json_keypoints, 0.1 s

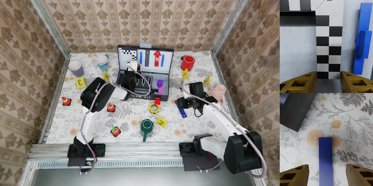R 260 -246 82, 48 15 -86, 30 -95 0, 43. L 506 42 126, 99 -11 -7, -11 -99 3, 25. Camera -159 8 901, 51 0 -86, -1 -100 -1
{"right": {"points": [201.4, -264.3, 185.1, 250.0, -216.3, 81.5, 269.1, -276.5, 81.8]}, "left": {"points": [387.5, 56.0, 133.8, 503.9, 19.9, 126.3, 509.0, 64.8, 124.9]}}

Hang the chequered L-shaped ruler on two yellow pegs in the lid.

{"right": {"points": [201.5, -264.3, 185.1, 249.9, -215.9, 81.5, 269.2, -276.9, 81.8]}, "left": {"points": [391.6, 55.8, 130.4, 508.3, 24.0, 121.9, 512.4, 58.4, 120.9]}}
